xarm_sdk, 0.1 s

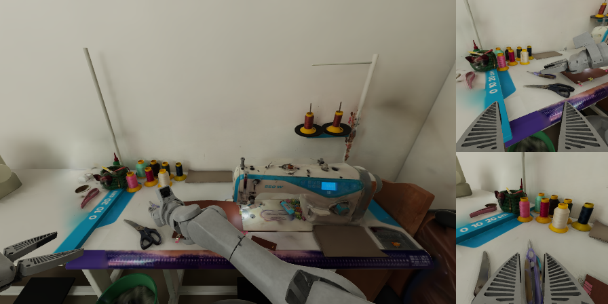R 451 311 42, 68 57 -47, 64 -77 0, 45. L 230 489 109, 80 -37 -47, -42 -91 0, 119. Base. Camera -123 24 582, 89 0 -45, 0 -100 0
right.set_servo_cartesian([451.4, 310.9, 42.5, 179.9, -62.1, 40.1])
right.set_gripper_position(319)
left.set_servo_cartesian([230.2, 488.8, 109.2, 179.5, -62.1, -24.2])
left.set_gripper_position(840)
base.move(0.0, 0.0, 0.0)

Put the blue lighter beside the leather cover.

right.set_servo_cartesian([452.6, 310.4, 51.4, 180.0, -62.1, 40.1])
right.set_gripper_position(329)
left.set_servo_cartesian([230.3, 489.0, 109.1, 179.5, -62.0, -24.2])
left.set_gripper_position(844)
